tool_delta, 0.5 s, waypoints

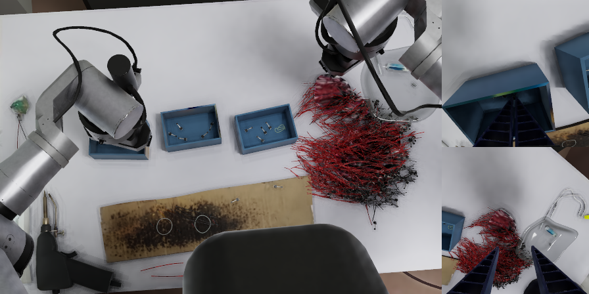R 238 989 348, 7 99 11, 81 -12 57, 50. L -190 1105 219, 0 100 -1, 97 0 -25, 5. Camera 1128, 0 98 19, 100 0 0

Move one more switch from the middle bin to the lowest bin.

R500500500500500500501 L506514457505504472515
